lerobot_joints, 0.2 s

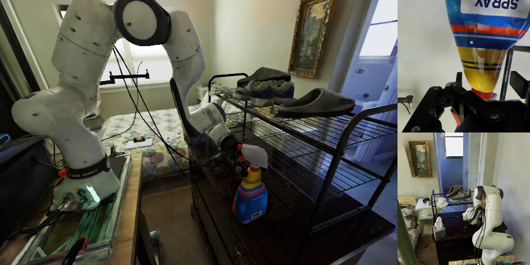R joints -12 36 20 -123 -95 87 153, 535 -196 186, 14 -98 -13, 98 15 -10, 72. Camera 273 -552 528, 20 88 -43, 97 -25 -5
{"j1.pos": -12.4, "j2.pos": 36.2, "j3.pos": 19.9, "j4.pos": -123.1, "j5.pos": -95.2, "j6.pos": 86.9, "j7.pos": 152.6, "grip.pos": 82}

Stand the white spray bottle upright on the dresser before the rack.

{"j1.pos": -12.5, "j2.pos": 35.7, "j3.pos": 19.9, "j4.pos": -123.8, "j5.pos": -94.9, "j6.pos": 87.0, "j7.pos": 152.8, "grip.pos": 83}
